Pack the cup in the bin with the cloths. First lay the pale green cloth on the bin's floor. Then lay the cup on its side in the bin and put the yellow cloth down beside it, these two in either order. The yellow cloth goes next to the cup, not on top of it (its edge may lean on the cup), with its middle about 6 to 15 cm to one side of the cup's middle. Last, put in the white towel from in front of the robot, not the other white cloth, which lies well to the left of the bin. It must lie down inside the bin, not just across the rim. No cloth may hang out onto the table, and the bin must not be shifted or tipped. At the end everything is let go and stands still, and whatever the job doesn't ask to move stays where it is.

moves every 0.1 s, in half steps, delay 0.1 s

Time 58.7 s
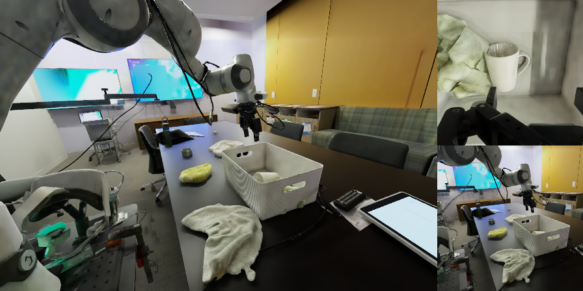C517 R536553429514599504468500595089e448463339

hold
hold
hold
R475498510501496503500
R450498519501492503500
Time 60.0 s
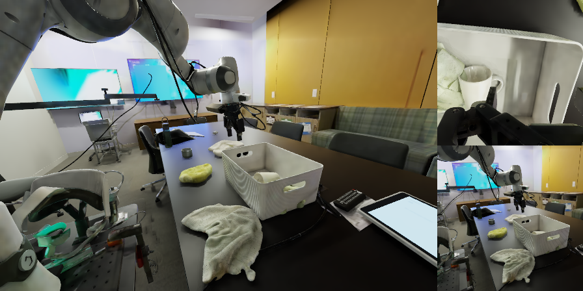C517 R516554437508600506457498590089e442458340

R424494522503490504500
R421494522503488504500
R412494527503486504500
R428494522504490502500
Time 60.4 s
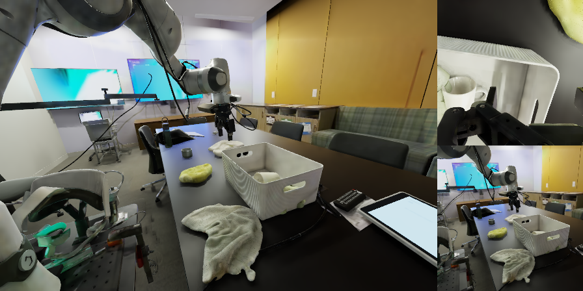C517 R504554441505600507452496588089e439455340

R426500522503488504500
R423506523503488504500
R414512528503486504500
R433508522503488504500
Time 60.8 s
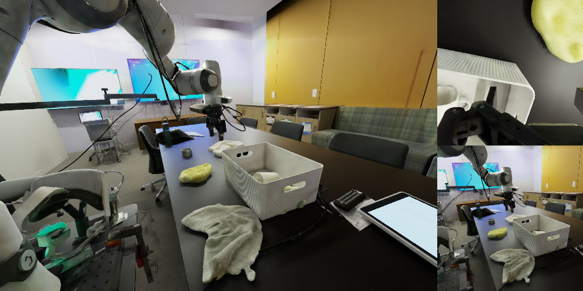C517 R493555445502600507447495585089e436454340

R433516522503486504500
R433524522504486505500
R425534524504484506500
R440528521504488505500
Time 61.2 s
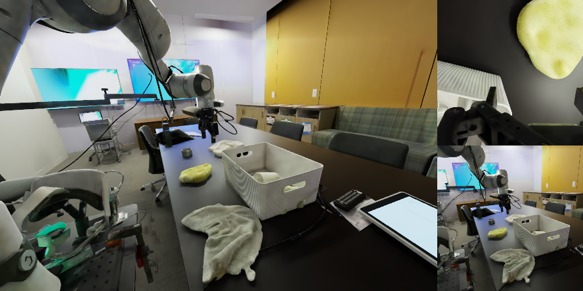C517 R483559448499600508441493581089e434454341

R446540522504488505500
R457548523504488505500
R460554522504488506500
R465552525504488506500
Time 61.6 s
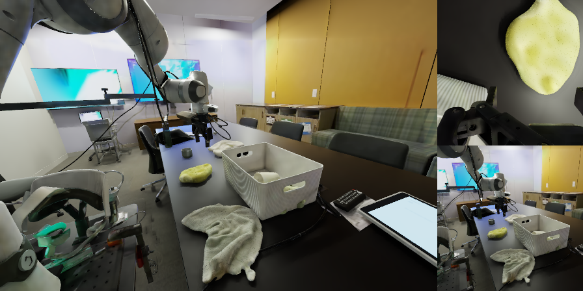C517 R475564449496600508437492577089e434454342

R470544523504490505500
R477536522505492503500
R483528520504494502500
R486524518
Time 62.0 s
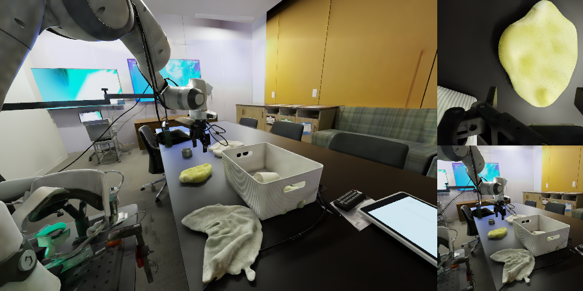C517 R471571451494599508433490574089e435456344

R488522519
R491520518504496502500
R491522518504496502500
R491522518504496502500
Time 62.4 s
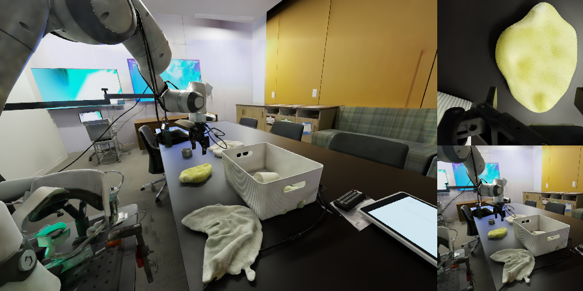C517 R470574451493599508432489573089e436458345

R493516519
R494510517
R495504518
R495502518
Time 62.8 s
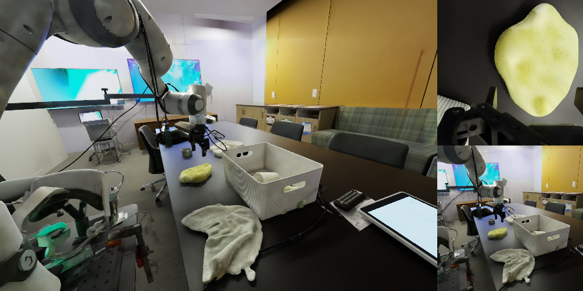C517 R469576451492599508432489572089e436459346

R495502518
R496502516
R497502514
R502502510
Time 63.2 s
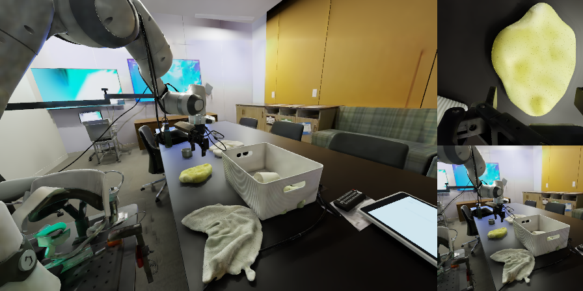C517 R468576452492599509431488572089e436459346

R505500507
R507500504
R506500501
R505500498
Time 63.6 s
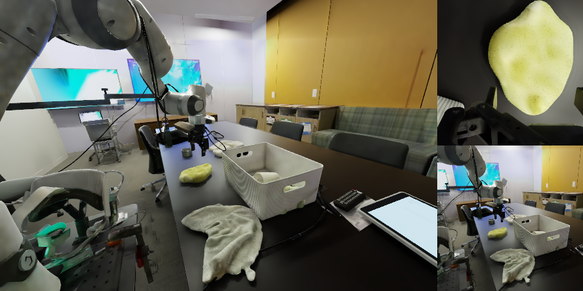C517 R468576453492599509431487571089e437459346

hold
hold
hold
hold
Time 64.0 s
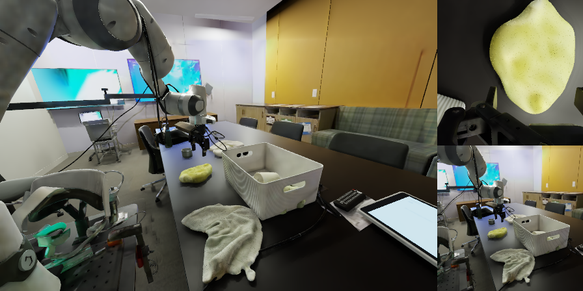C517 R469577453492599509431487571089e437460347

R489522508496500498500
R482546518496500495500
R476572526494500495500
R474588534493502492500
R478598538493502492500
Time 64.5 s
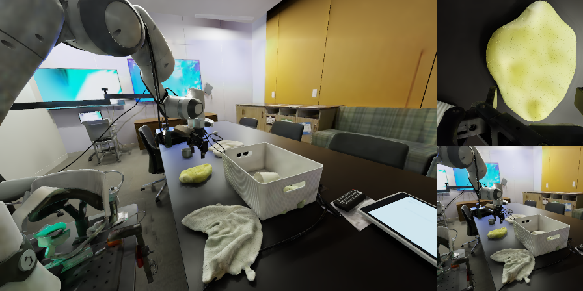C517 R466582454493599507430490571089e437463349

R491572531495502493500
R498570526496502491500
R505564521496502491500
R507562517497502489500
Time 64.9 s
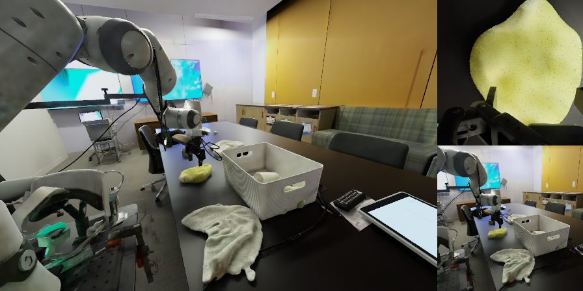C517 R462594458494600504430493571089e438471356

R505558516496502491500
R506548514497502492500
R507540513497502492500
R508532511499502493500
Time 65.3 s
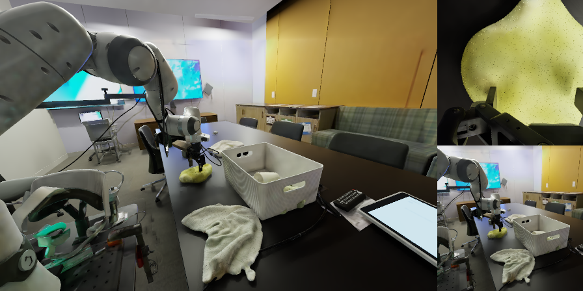C517 R462603459496600502430496571089e437476359

R509526509499502493500
R510522507499502493500
R510520507499502493500
R508522506499500493500
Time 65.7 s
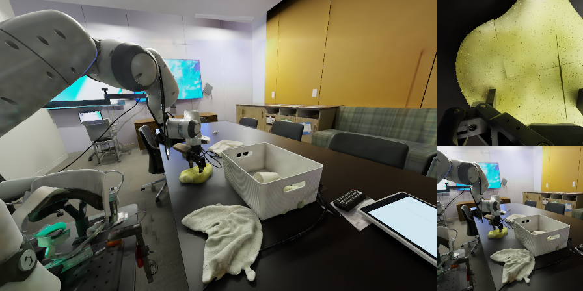C517 R462606459497600501430497572089e437479361

R506526505499500493500
R506522505499500493500
R506520505499502493500
R506516505498502495500
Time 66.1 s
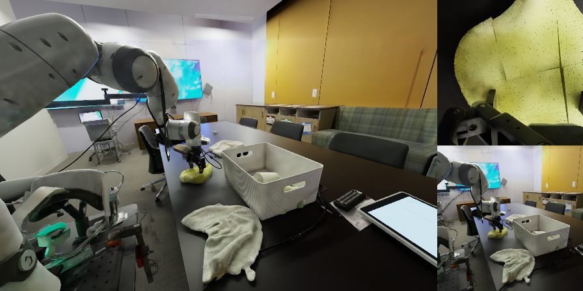C517 R462608460498600500430498572089e437480362

R506514505
R505514503
R505514503
R504512500
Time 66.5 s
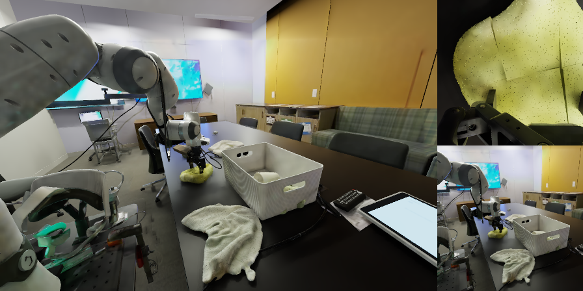C517 R462609460499600500430499572089e437481362

R504510500
R503506499
hold
hold
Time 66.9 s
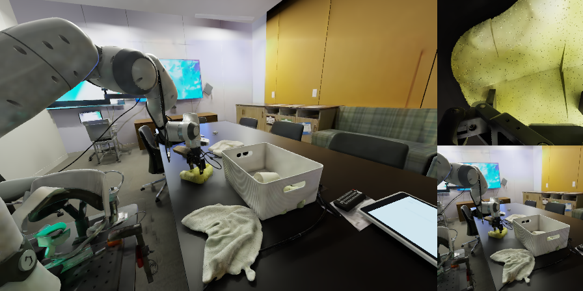C517 R463610460501600499430501572089e435481363

hold
hold
hold
hold
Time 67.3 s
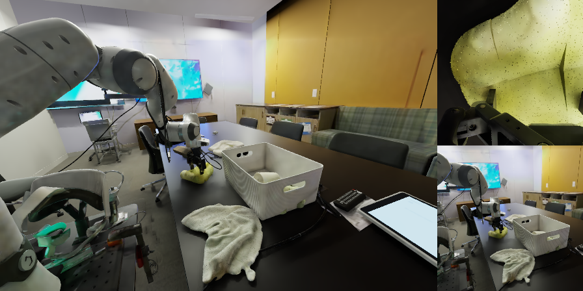C517 R463610460501600500431501572089e435481363

hold
hold
hold
hold
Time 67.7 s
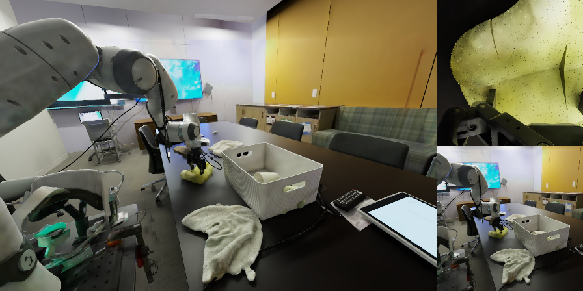C517 R463610460501600500431501572089e435481363

R498498499502498501460
R498498499502498501460
R498498499500498500460
R496500495499498502460
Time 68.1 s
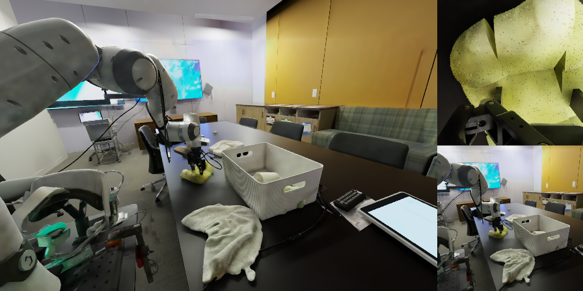C517 R463610461501600501431500572071e435481363

R496500495499498502460
R495500497499498502460
R495500497499498502460
R495500497500498500462
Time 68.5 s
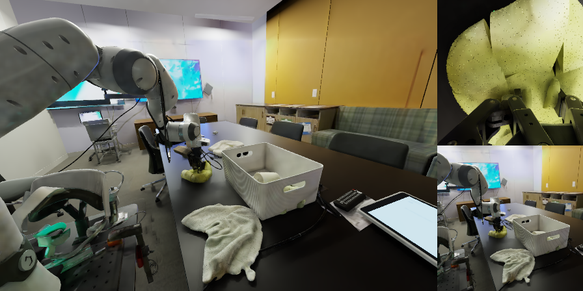C517 R464610460501600501431500572038e436481363

R495500497500500500463
R495498497500500500463
R496498498
R496496498
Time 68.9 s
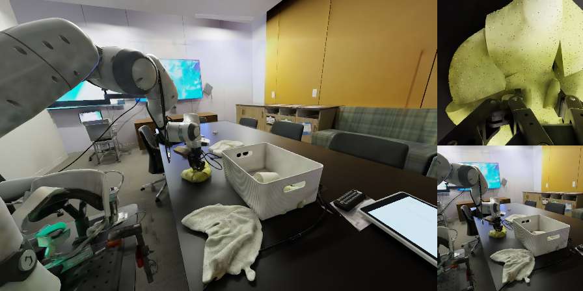C517 R463610460501600500431500572038e436481363

R498496499
R498496499
R499472497502502501490
R502450496503504504490
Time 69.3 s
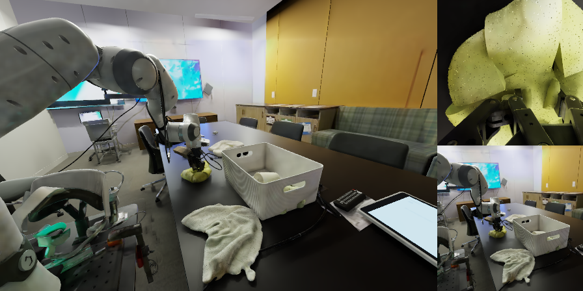C517 R463610460501600500430500572038e436481363

R505410494506508505490
R510378489510512507490
R514352482510514507490
R515340474510514507490
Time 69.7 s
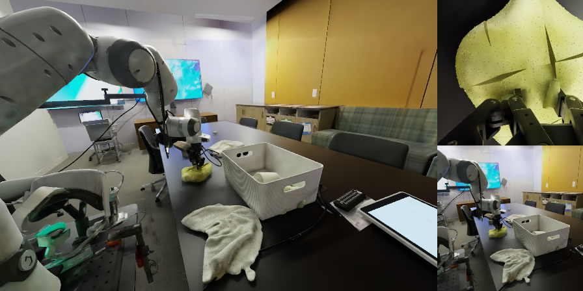C517 R464601461498600505434495575038e436476359

R515338467507514508490
R513342462507512508490
R511344461506512510490
R511348461506512510490
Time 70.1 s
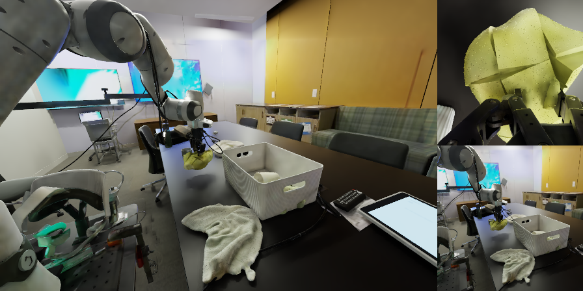C517 R467579460494599512440487579038e436463351

R514350460506512510490
R516352461507512508490
R514372464505510507490
R510392467504508506490
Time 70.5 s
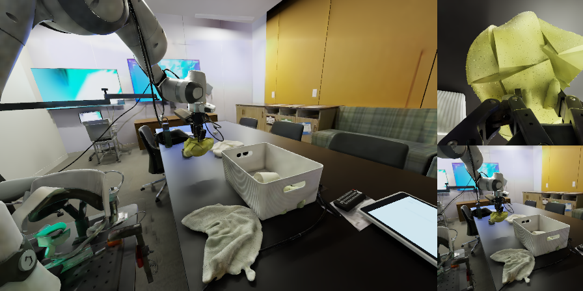C517 R469559457490598518446479582038e433453342

R502430474500506504490
R498460481
R496480487
R496488491
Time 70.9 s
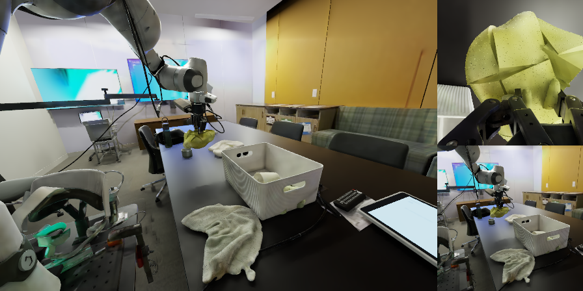C517 R470549454489597520449477583038e431449337

R497486492
R501484494
R502484496
R501488498
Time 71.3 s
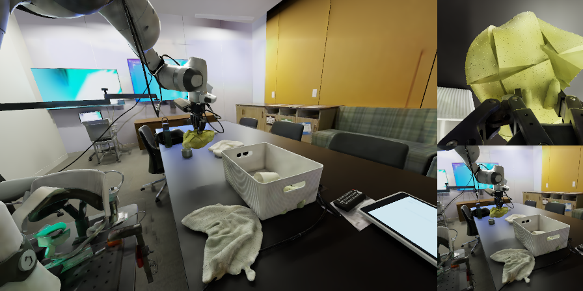C517 R470549453489597519449478583038e430448337

R502494501
hold
R501502503
R501502503
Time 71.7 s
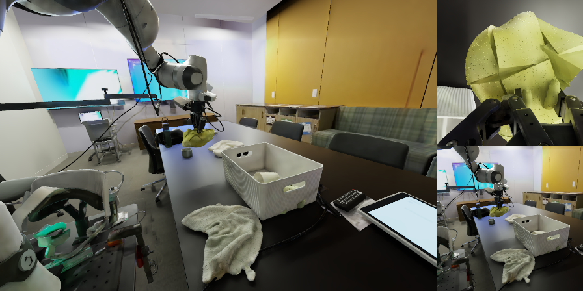C517 R470547453489598519449478583038e430448336

R501502503
R501502503
R501502503
R501502503
R501502503
R501502503
R527496500503502499490
R554490496505504498490
R580484494505506498490
R596482493506506496490
R600482493508506497490
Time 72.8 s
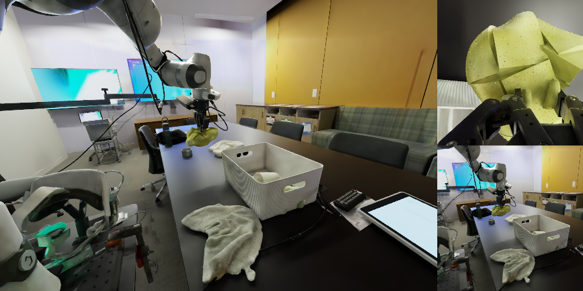C517 R477545451490597521452477584038e431448335

R576490496505504498490
R575492498505504498490
R578494497505504498490
R589492496505504498490
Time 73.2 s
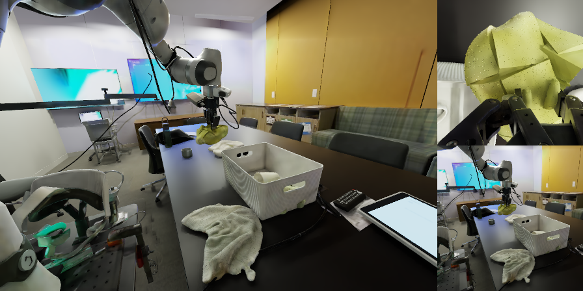C517 R489543449492597525455474586038e435449334

R576494496
R581498496504504497490
R583500496505504498490
R592502496506506496490
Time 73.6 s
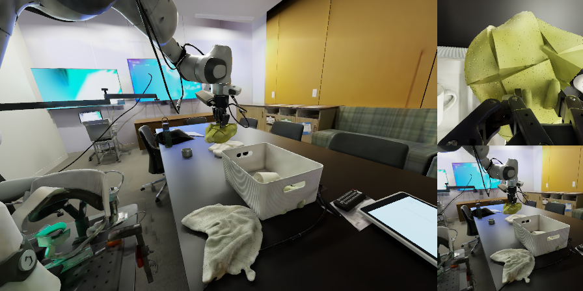C517 R501541447494596527458473586038e439451334

R576502496505504498490
R581506496505504498490
R583508496505504498490
R593510494506504496490
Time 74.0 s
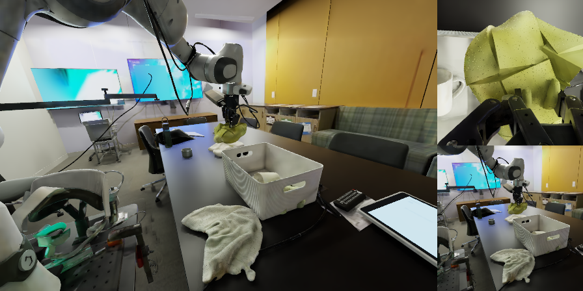C517 R513541445495595530461471587038e443454334

R576510496
R578522497504502497490
R580532498504504497490
R587540497505504496490
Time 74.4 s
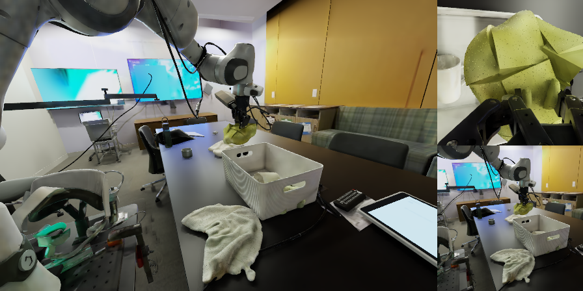C517 R524542443497595533463469588038e447459334

R570536500504502497490
R561552504505502496490
R552566509505502496490
R551582510505502496490
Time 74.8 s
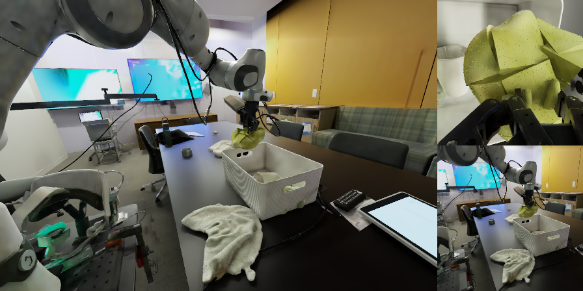C517 R533548440498594534466468588038e452464335

R543568513505500494490
R535574516504500493490
R528580516504500493490
R522590518504500493490
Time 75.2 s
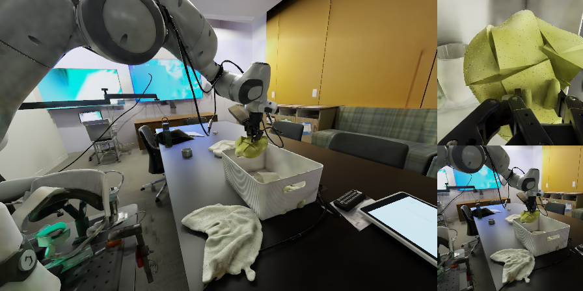C517 R537559440498594535467467588038e456470336

R520574517502498492490
R517580515502498492490
R516582517502498492490
R513592518500498491490
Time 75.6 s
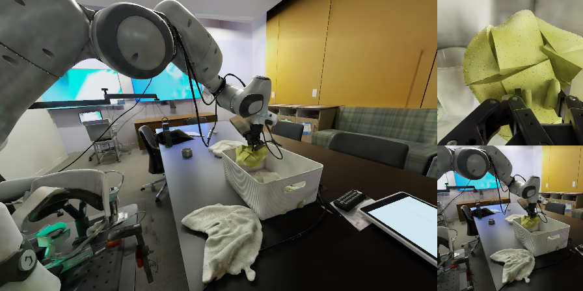C517 R538571441497593536468465588038e459476337

R513576518500498491490
R513580518500498491490
R515576519500498491490
R516574517498498490490
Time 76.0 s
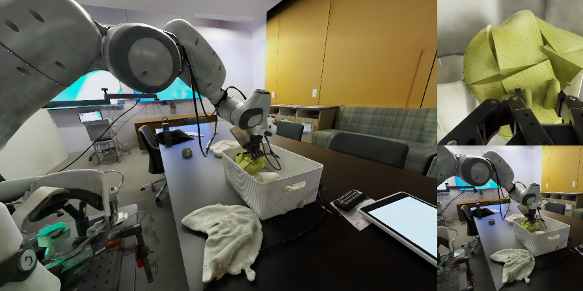C517 R538583441496593536468465588038e461481339

R514570516499498488490
R515560514499498488490
R514552512498498490490
R515544510498498490490
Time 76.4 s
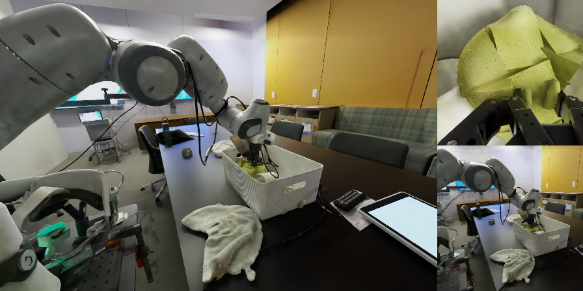C517 R538591442497593537469464588038e462487341

R516538508497496489490
R515536506497496489490
R515536506497496489490
R516536504497498489490
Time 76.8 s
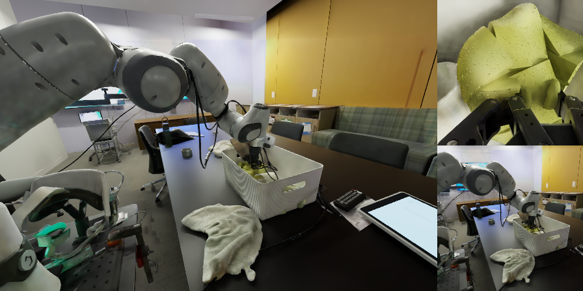C517 R537595443496593537469464588038e462489341

R517538502497498489490
R517534502497498489490
R518528500497498489490
R518522500497498489490
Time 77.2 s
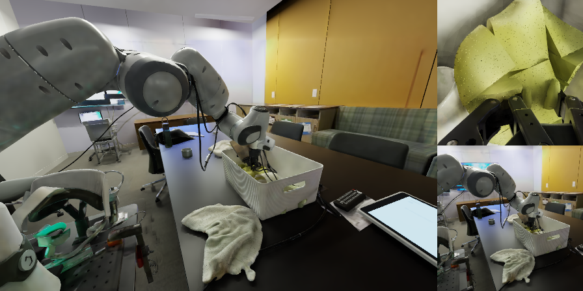C517 R537598444496593537469464588038e463491342

R518518500497496489490
R518518500497496489490
R516516499497496489490
R513516500497498489490
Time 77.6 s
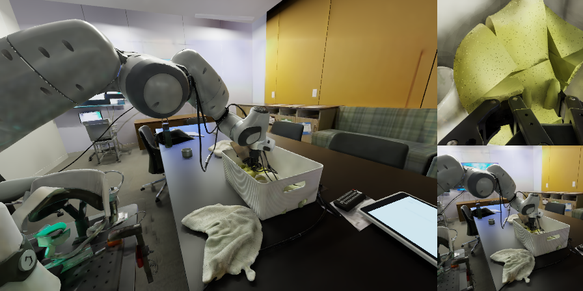C517 R538598444497593537468464588038e463492342

R511512501497498492490
R507508499
R505504498
R504500497
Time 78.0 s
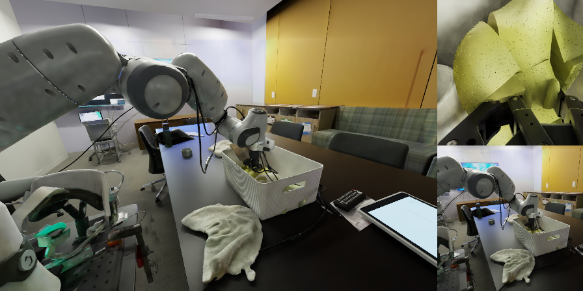C517 R539600444500593536466466588037e462493344

hold
hold
hold
R498500499500502500525
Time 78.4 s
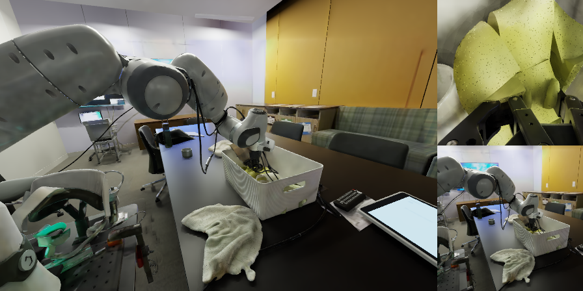C517 R540600444501593536465467588037e462493344

R498500499500502500525
R498500499500502500525
R496500498499500502519
R496500498499500502509
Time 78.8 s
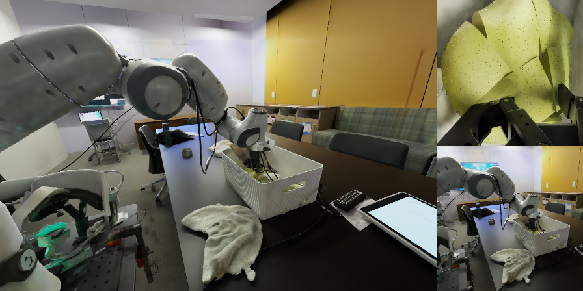C517 R540600444501593536465467588057e462493344

R496500498
R496500498
R496500498
R496500498
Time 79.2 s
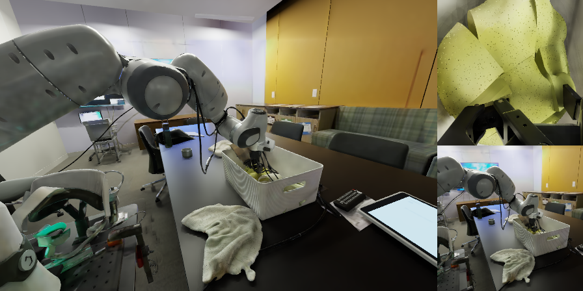C517 R540600444501593536465467588062e462493344

R496500498
R496500498
R496500498
R496472494
R497444487
R494398477496502500500
R491358469492502498500
R481330459482504495500
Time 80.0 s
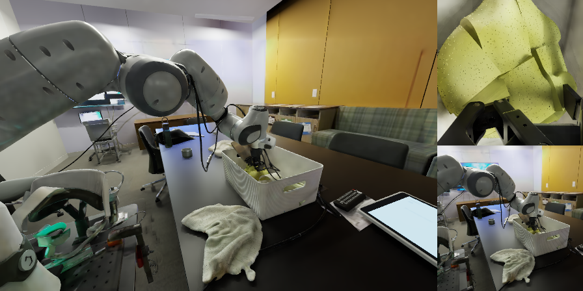C517 R541595443502594535465467588062e461490343

R474364464484502496500
R466366458476504494500
R461370453467504490500
R459360448458506485500
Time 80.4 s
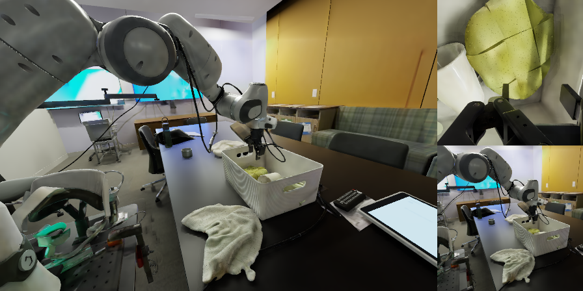C517 R541575439504596527466476591062e457477341

R460364455461506484500
R461376462465508484500
R469418473478506491500
R478456482489504495500
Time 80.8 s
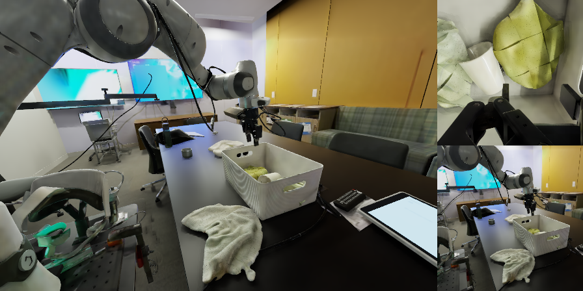C517 R538557433512599508467496594062e449467342

R485484490
R488494492
R488494496
R486490502
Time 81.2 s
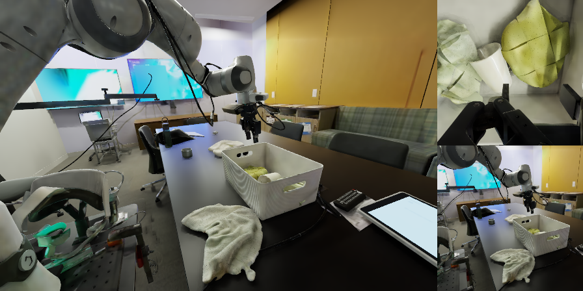C517 R537554431513599505468500595062e447465342

R487488504
R489488503
R492490503
R497496501
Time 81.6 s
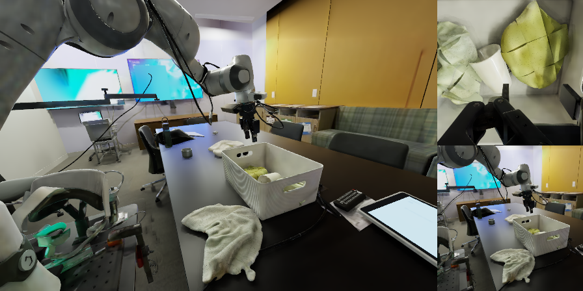C517 R536553431514599504468500595062e446464342

hold
R503504504
R503504504
R502502505
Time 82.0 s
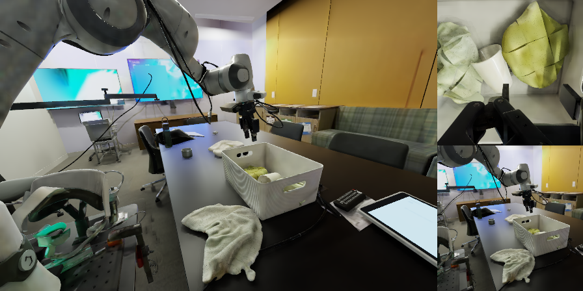C517 R535552430514599504468501595062e445463342

R500502504
R500502504
R501502503
hold
